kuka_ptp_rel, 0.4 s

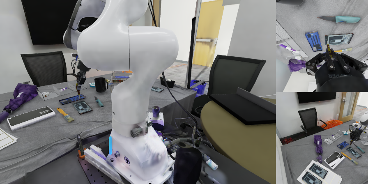R joints -35 29 28 -119 14 143 -106, 582 -14 111, 3 37 -93, -99 12 2, 18. Camera -315 224 433, 72 -58 -38, -63 -78 0

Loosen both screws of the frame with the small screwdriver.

PTP_REL {A1 -0.03, A2 0.15, A3 0.00, A4 0.06, A5 -0.09, A6 0.06, A7 0.01}
GRIP(0.1)
